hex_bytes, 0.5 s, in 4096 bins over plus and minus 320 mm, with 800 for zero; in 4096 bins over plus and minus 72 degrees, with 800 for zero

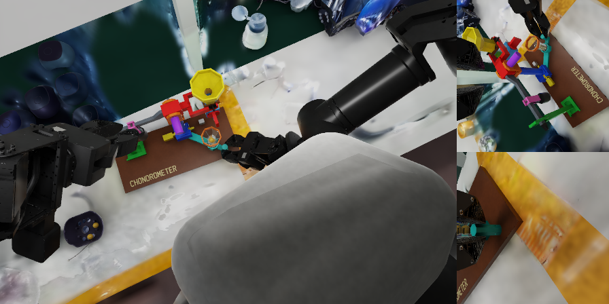R -6 827 181, -52 82 24, -40 1 -91, 16. L -181 510 143, 17 87 47, -94 0 35, 21. Camera 873, 0 98 20, 100 0 0

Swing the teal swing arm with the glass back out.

7F98668058678068A1FFF800800800800800800C67
